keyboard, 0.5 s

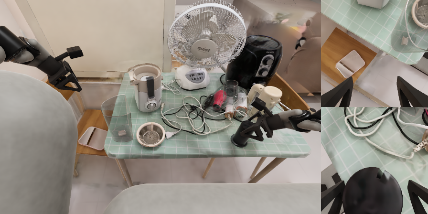R 359 542 400, -62 73 28, 57 18 80, 82. L -317 373 478, 38 90 23, 54 -1 -84, 57. Base. Camera 632, 0 72 70, 100 0 0

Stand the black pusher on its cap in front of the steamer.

R> d2 r31 s1 i1 z2
